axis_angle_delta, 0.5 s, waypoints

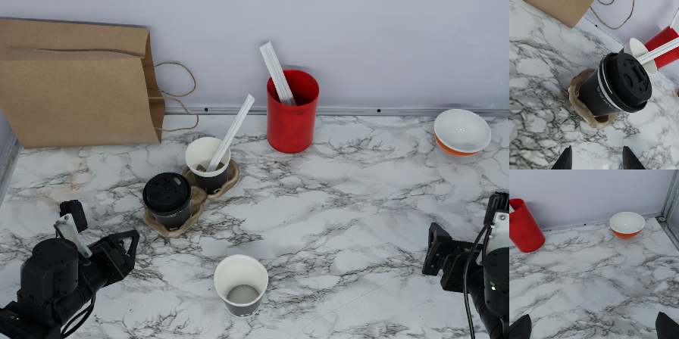R 336 -287 215, 91 -1 -41, -7 -99 -12, 94. L 366 247 117, 83 -32 -46, 3 -79 61, 40. Camera 2 0 864, 57 3 -82, 3 -100 -2

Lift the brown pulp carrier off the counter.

left position: 1.8 0.1 -3.5; rotation: -0.99 0.11 0.00 30.8; gripper: 4.0
